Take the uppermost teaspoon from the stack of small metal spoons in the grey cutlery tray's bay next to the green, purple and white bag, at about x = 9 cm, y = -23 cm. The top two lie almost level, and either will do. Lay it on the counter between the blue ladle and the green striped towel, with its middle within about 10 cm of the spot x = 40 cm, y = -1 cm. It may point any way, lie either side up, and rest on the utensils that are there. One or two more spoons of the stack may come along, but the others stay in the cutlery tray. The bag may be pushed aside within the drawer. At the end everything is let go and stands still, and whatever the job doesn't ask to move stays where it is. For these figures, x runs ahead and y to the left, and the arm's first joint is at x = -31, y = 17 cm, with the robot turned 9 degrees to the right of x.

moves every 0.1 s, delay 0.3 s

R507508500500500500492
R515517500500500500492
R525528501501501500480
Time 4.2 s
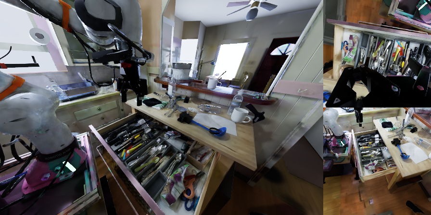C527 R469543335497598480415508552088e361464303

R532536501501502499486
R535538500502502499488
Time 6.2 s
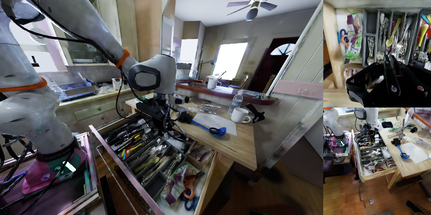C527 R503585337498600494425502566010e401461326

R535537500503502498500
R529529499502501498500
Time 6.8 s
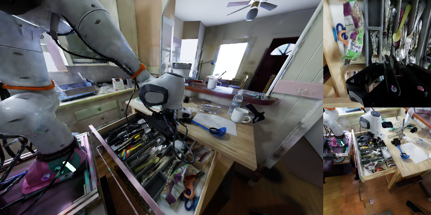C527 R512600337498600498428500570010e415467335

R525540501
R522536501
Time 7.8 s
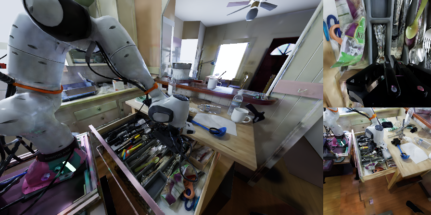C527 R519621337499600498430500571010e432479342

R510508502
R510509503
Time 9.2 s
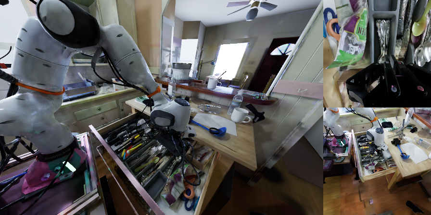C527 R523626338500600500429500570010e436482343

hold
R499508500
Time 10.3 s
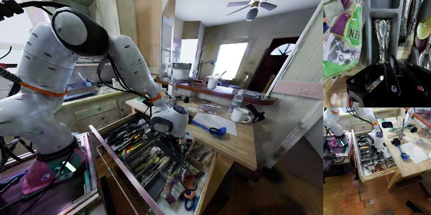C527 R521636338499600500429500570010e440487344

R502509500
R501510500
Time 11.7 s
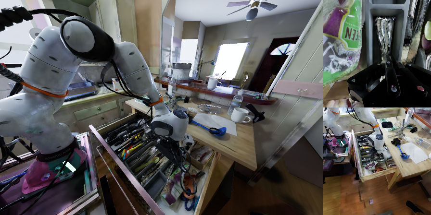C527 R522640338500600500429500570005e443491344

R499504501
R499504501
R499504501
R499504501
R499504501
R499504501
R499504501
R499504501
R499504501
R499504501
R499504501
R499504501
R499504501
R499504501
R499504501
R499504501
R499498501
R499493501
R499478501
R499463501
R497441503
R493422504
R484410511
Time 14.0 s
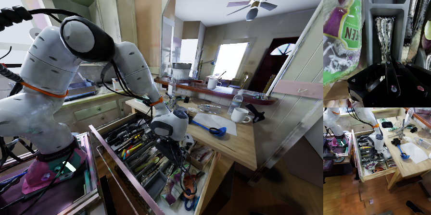C527 R522640338500600500429500570005e443491343

R479427509
R469429512499501503495
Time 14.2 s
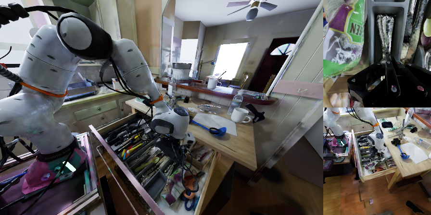C527 R524635339501600500428501569005e441488343

R463431515498499504495
R459427519497498504495
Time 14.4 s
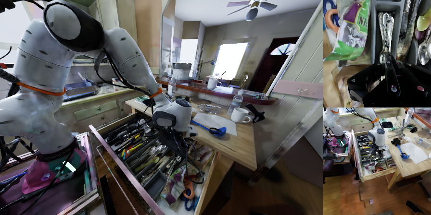C527 R526624341502600501427501568005e436483343

R464441514498500503495
R465440519498499503495
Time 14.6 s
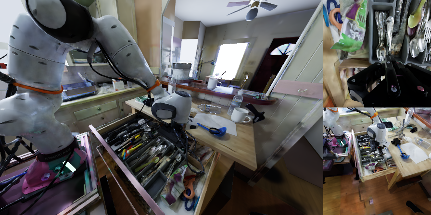C527 R525616344502600501426501568005e431478342

R466439521497498503495
R471439533496496504495
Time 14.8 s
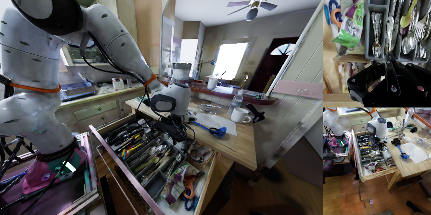C527 R522607348501600500425501566005e425474341

R476439544496495503495
R486451546496496503495
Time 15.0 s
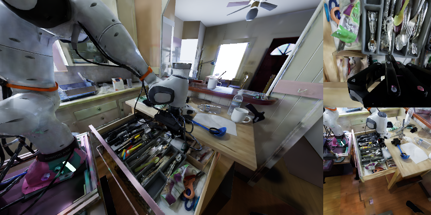C527 R520600352501600500423500564005e420470339

R494463543495497503495
R501474537495497503495
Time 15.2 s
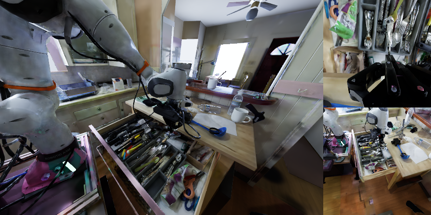C527 R517593358500600500421500561005e416468339

R502483521494499502495
R507489521494499502495
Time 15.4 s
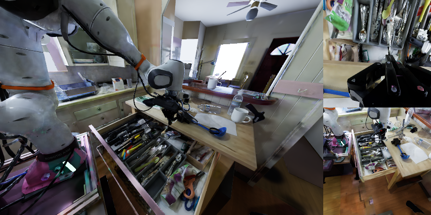C527 R515586367499600500418499558005e413467339

R510492524494500502495
R513493531494499502495
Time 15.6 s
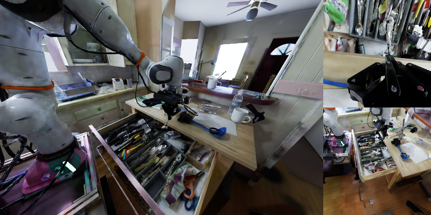C527 R516583374499600500417499555005e413467340

R510493524494500502495
R511492526494501502495
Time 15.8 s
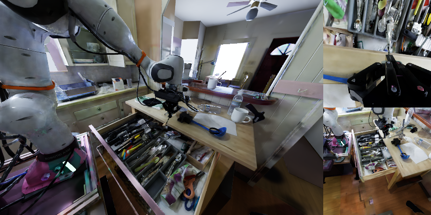C527 R517583379498600500415499553005e415468342

R513492528495501502495
R515490533495501502495
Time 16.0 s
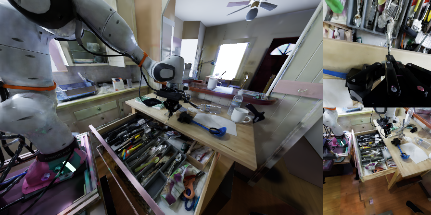C527 R518583384498600499414499551005e417470345

R512490525495502502495
R513491528496502502495
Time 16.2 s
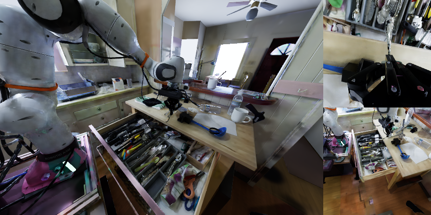C527 R520583388498600498413499550005e418471347

R514492530496503502495
R515492536496503502495
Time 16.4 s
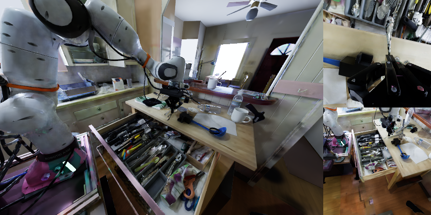C527 R522583395498600497412499548005e421474351

R512492527496503501495
R513500527496504501495
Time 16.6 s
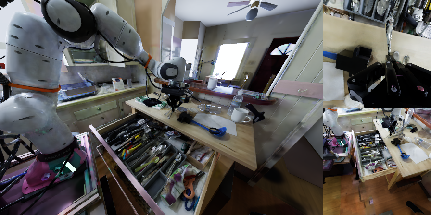C527 R523583398497600496412499547005e423476353

R513507525496504501495
R513510524496505501495
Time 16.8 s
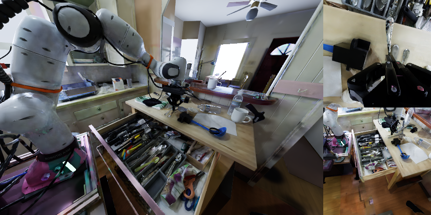C527 R526583405497600496411499546005e426480356

R511507518496505501495
R508508512496505500495
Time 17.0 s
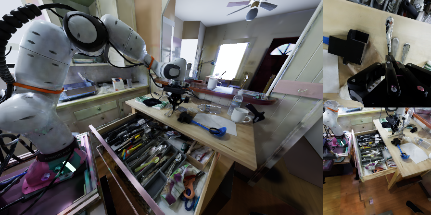C527 R527585410497600496411499546005e428483359

R506507506497504500495
R504505503497504500495
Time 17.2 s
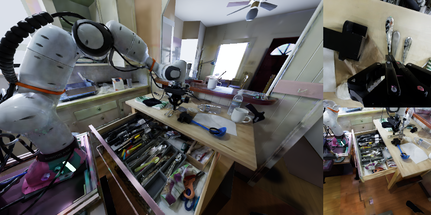C527 R529588414496600496411499546005e431487361

R504503501497504500495
R505501501497504499495
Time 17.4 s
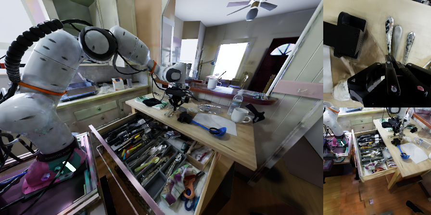C527 R530591417496600496411499546005e432490363

R505496499498505499495
R504495499498505499495
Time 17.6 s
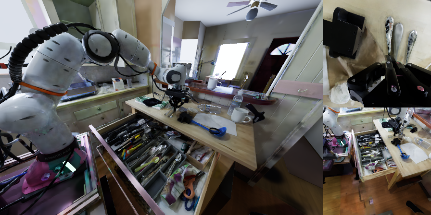C527 R530594418495600495411498546005e433492364

R504496498498505499495
R504497498498504499495
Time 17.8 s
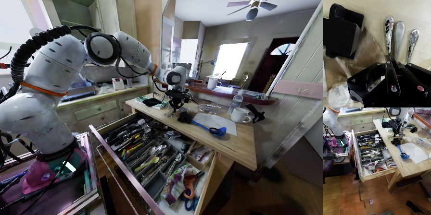C527 R530596418495600495411498546005e434493365

R503500497498504499495
R503501497498504499495
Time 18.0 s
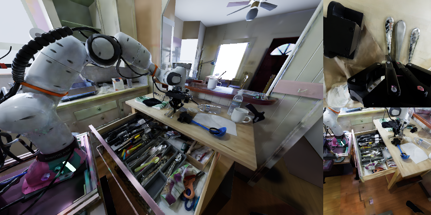C527 R530597419495600495411498546005e435494365

R503501497498504499495
R503501497498504499495
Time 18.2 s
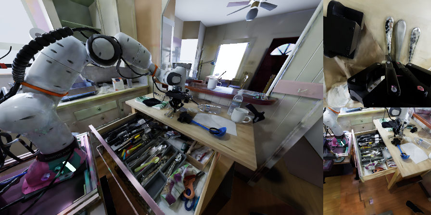C527 R530597419495600495411498546005e435494365

R503501497498504499495
R503501497498504499495
R503501497498504499495
R503501497498504499495
R502500497498503499495
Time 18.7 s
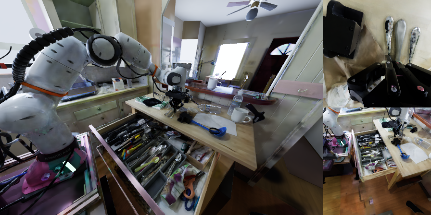C527 R530597419495600495412498547005e435494365

R502500496498502499495
R502500496
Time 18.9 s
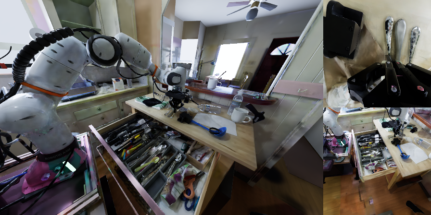C527 R531597419495600495412498548005e435494365

R502500496
R502500496
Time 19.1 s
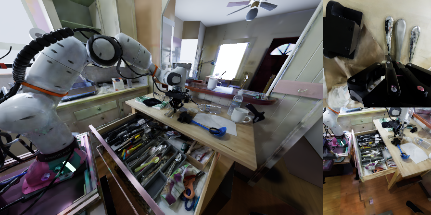C527 R531597419495600495412498548005e435494365

R502500496
R501500496
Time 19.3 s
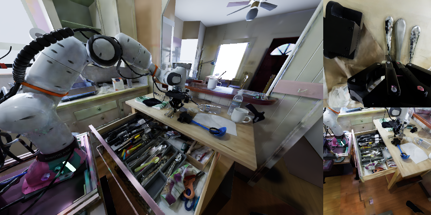C527 R531597419495600495413498549005e435495365

R501500496498500499518
R501500496498500499518
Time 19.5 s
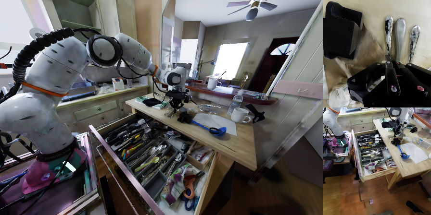C527 R531597419495600495413498550005e435495365

R501500496498499499516
R501496499499499499506
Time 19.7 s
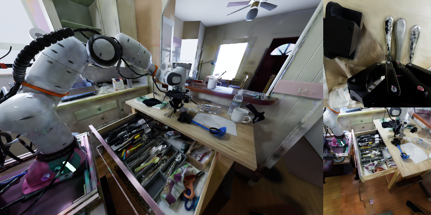C527 R531597419495600495413498550006e435495365

R501492501
R500492501
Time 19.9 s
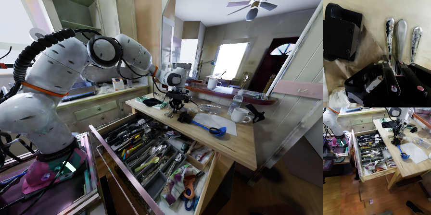C527 R531599418495600494413499550020e435495366

R500493501
R499494501
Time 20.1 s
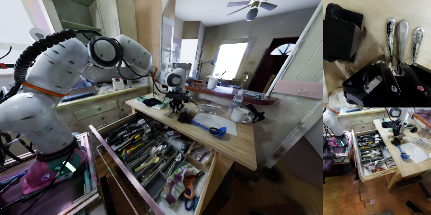C527 R531599418495600493413500550023e435496366

R498496500
R497497499
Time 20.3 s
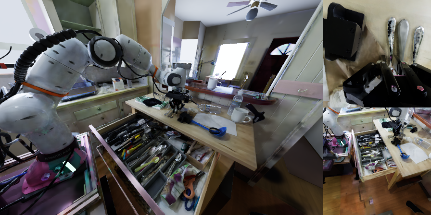C527 R532598418496600493413500549023e435496366

R496498499
R496493499
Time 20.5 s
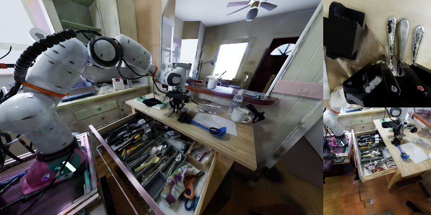C527 R532598419497600493413500549023e435496366

R496489499
R495476497500500501512
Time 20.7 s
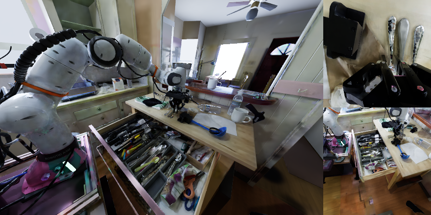C527 R532598419497600493413501549023e435495366

R494465496500500501512
R491451492499500502531
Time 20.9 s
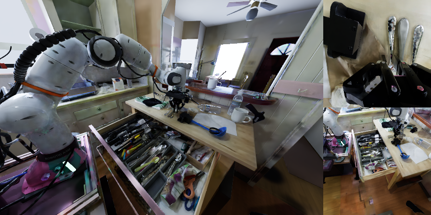C527 R532597419497600493413501549023e435495366

R488441488499500502522
R485440485499500502538
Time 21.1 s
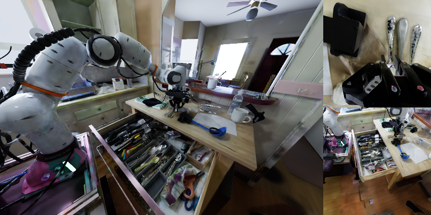C527 R532594419497600494413501549030e434494365

R482443482500500501528
R482456482500500502532
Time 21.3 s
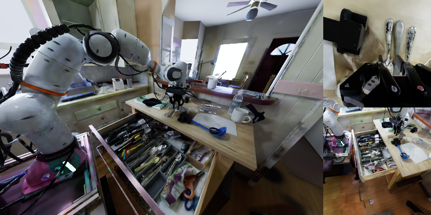C527 R532587418497600494413501549041e433491364

R481469482499500502522
R483485486499500502512
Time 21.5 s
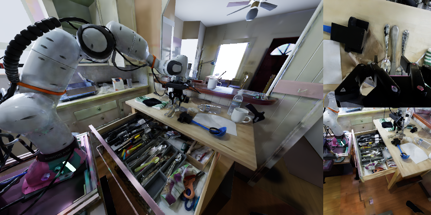C527 R531580417497600493413501549056e431488362

R486496491
R489503494
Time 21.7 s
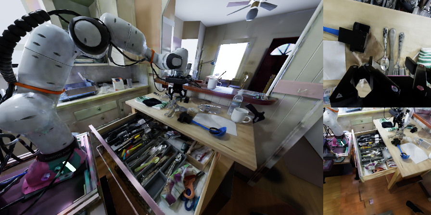C527 R530571415498600494413501550076e429484360

R491505495
R492504496
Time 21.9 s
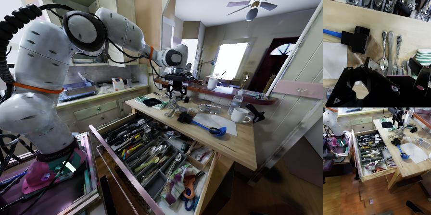C527 R529566413498600494413501550088e427482358

R494502497
R496499498
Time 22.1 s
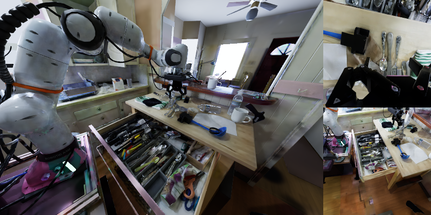C527 R528566413497600494413501550088e426481358

R498498499
hold
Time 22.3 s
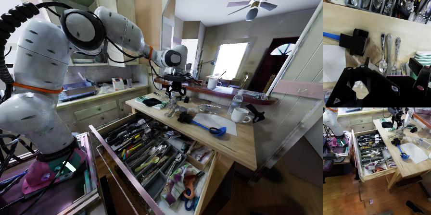C527 R526567412496600493413500550088e426481358

hold
hold
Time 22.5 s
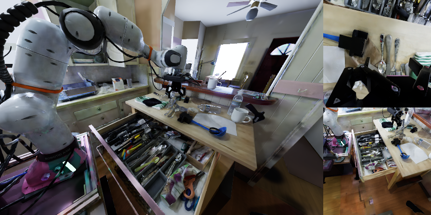C527 R526567412496600493413500550088e426481358

R502501501
R502501501
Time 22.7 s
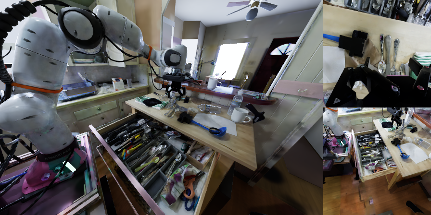C527 R525567411496600493413500550088e425480357

R502501501
R502501501
